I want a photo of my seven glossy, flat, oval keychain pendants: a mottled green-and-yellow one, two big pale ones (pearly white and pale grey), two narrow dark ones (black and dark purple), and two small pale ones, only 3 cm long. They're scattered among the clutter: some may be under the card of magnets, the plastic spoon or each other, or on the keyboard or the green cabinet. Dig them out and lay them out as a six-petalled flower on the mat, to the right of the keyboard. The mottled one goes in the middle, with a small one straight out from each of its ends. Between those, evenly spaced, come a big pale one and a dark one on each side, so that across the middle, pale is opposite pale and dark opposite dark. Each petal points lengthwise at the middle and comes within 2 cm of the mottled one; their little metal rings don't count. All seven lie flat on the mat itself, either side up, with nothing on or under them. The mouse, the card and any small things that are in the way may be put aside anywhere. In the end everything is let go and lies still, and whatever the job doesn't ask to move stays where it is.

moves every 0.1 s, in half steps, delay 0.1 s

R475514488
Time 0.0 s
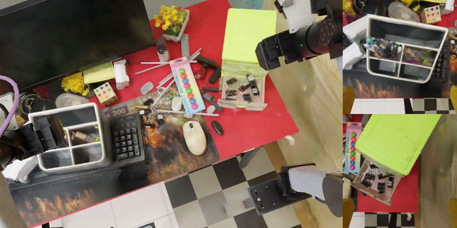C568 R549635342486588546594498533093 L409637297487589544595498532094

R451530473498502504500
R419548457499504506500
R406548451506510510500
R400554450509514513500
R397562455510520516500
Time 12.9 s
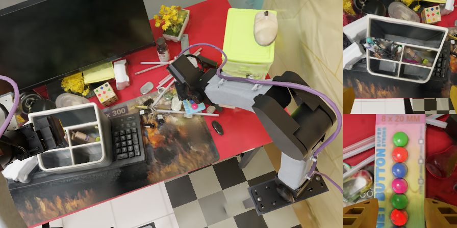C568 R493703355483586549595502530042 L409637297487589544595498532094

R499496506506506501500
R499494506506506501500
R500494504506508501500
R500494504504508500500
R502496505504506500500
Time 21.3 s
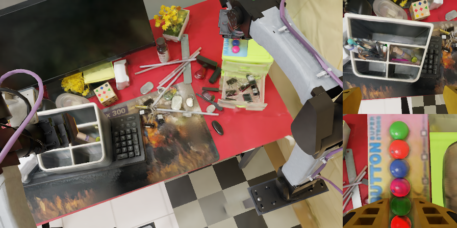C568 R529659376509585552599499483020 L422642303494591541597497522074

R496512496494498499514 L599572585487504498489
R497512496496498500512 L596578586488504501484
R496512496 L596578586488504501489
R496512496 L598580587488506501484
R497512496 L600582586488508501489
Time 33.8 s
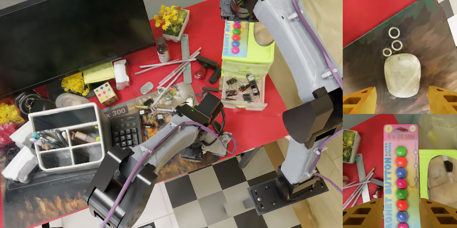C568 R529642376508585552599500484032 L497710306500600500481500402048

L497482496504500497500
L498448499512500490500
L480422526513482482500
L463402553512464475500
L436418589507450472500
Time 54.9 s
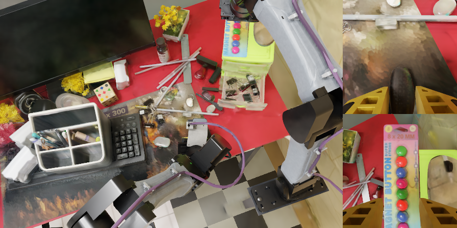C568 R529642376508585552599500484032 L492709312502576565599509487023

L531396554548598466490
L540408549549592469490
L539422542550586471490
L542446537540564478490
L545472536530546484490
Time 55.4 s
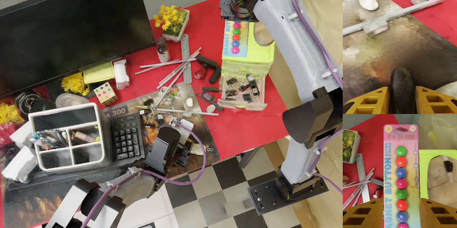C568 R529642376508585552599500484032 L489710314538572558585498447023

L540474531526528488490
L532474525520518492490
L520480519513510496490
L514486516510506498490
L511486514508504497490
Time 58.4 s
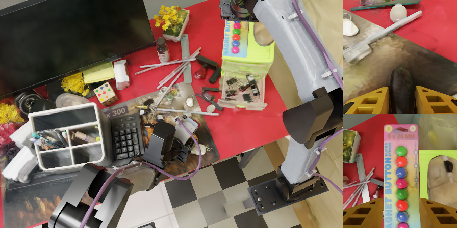C568 R529642376508585552599500484032 L494711318550566556575499434023

L502492505
L502492505
L502492505
L503484508
L504478511
L505482512
L506486514
L505500512
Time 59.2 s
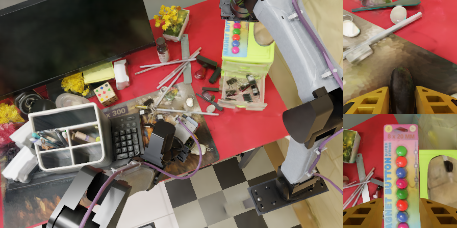C568 R529642376508585552599500484032 L494709318550566556575499434023

L504510509501500498490
L504510509
L504510509
L505506512502500496515
L505504512504500497515
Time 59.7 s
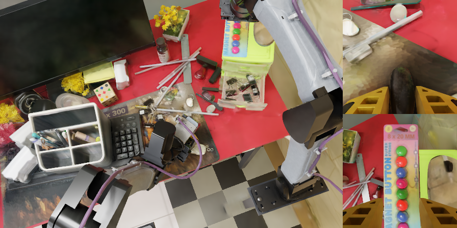C568 R529642376508585552599500484032 L493710318550566556575499434023

L505504512504500497513
L505502512
L505500512
L504500506
hold
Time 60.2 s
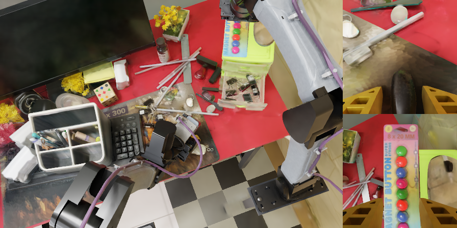C568 R529642376508585552599500484032 L494711319550565557575499434036

hold
hold
hold
L500468500507500495500
L499438502515500492500
L494416499512494495500
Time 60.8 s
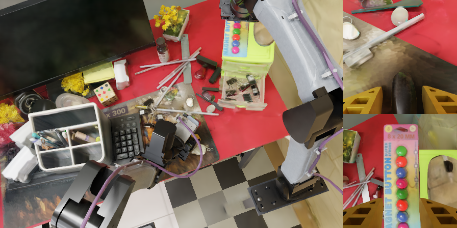C568 R529642376508585552599500484032 L494709319551564558575500434036

L488404492507488499500
R487484494498494499506 L469424478491478509500
R473468487496490500506 L453446465476472517500
R442468473489474499514 L433460455462466522500
R411484454479456498511 L416468445456462525500
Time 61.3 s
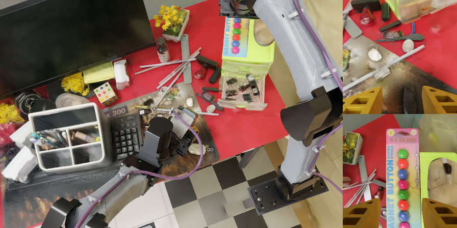C568 R526636377506584554599502486043 L491690320544562565581503442036

R388542433467440495516 L398474431449458526500
R382586428460430491511 L384480422446454527500
R389622427459428488514 L367480412441452524500
R393632436463428488509 L356478404439450523500
R395636450470432492507 L346474392436448522500
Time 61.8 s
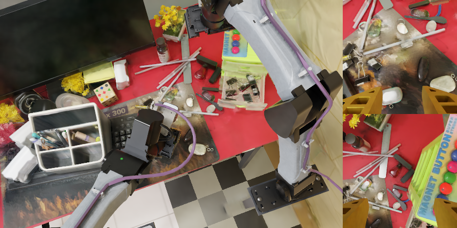C568 R506651364495594533597497525067 L473680312521580556593501464036

R393628463479432496500 L342470381433448518500
R396634471482434496500 L342470372431448513500
R399642470482434496500 L344470364431452508500
R407644472483434494500 L358472360432458502500
R413642472484434492500 L374472359435464497500
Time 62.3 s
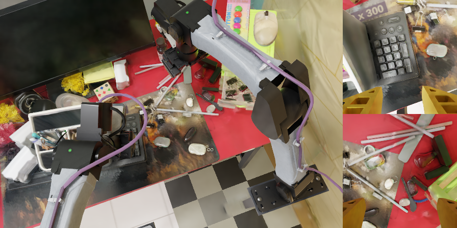C568 R490678356493598516580496560069 L440671300497595532600502503036

R425630476484436492500 L397476366439474492500
R436622477485438490500 L417482376442482487500
R457608479485452490500 L439486389450490484500
R471592486485462490500 L453486401458494481500
R479566492488476496500 L487490422470500485500
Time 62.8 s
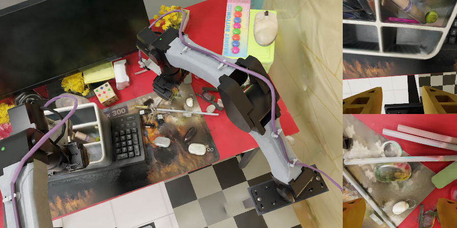C568 R481702353500600505556496583069 L416666286494600508597504525036

R483546494489484499500 L512492441478506487500
R483522494492490503500 L528494453482508487500
R485510495494494504500 L527494460484506488500
R486506493494494504500 L525494463486504488500
R487506491494496504500 L526496466487504489500
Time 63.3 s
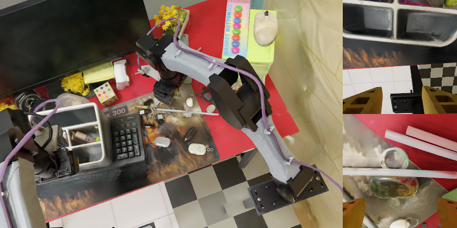C568 R480707353501600503553497585069 L415666282496600504597503524036

R488506492494496504500 L522496469487504489500
R488506492494496504500 L518496473491502491500
R491506491495496502500 L514496480494500495500
R493504492 L511498487
R497502492 L506498492
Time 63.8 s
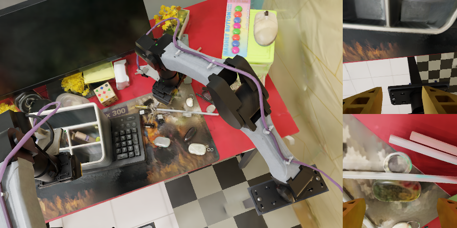C568 R479708353499600502552499586069 L417665279501600498598500522036

R499500493 L502498496
R503500495
R506500496
R505500498
R505500498
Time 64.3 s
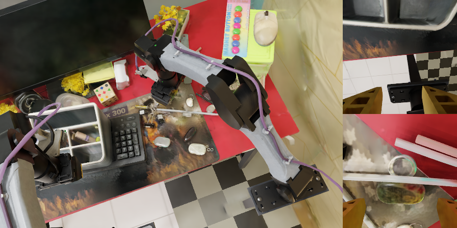C568 R478708353499600501551499586069 L417665278501600499598500522036

R505500498
R505500498
R505500498
hold
hold
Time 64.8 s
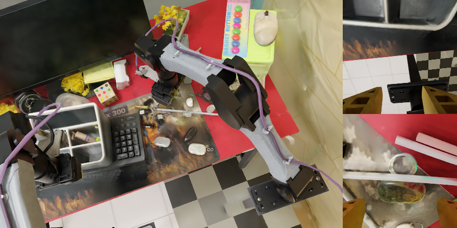C568 R478708352499600501551500586069 L417665278501600499598500522036

hold
R503512499499502497500
R505522498497504496500
R505528498496504496500
R503532499496504496500
R502524501
R501512503
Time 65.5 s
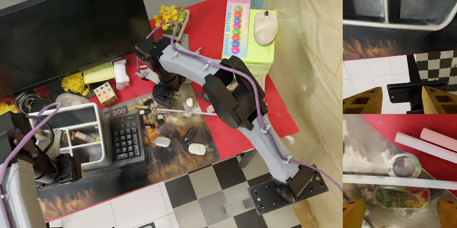C568 R479712352502600498551501586069 L417665278501600499597500523036

R498504504
R498504504
R498504504
R498504504
R498504504
R498504504
R498504504
R499504502
R499504502
